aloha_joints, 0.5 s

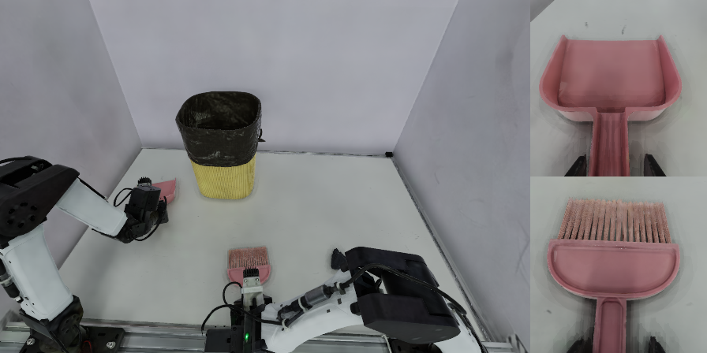R joints 92 130 80 -33 52 81, 116 16 14, 78 10 -61, 14 -99 2, 42. L joints -18 103 31 31 -28 -22, 386 359 37, 78 24 -58, 30 -95 0, 43. Camera -161 -12 682, 75 1 -66, 3 -100 2
[-0.313, 1.802, 0.540, 0.542, -0.490, -0.392, 0.44, 1.610, 2.276, 1.390, -0.583, 0.906, 1.414, 0.44]

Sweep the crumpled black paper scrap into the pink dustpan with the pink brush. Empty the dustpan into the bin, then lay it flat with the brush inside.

[-0.313, 1.747, 0.555, 0.473, -0.492, -0.392, 0.00, 1.610, 2.242, 1.409, -0.633, 0.905, 1.412, 0.00]
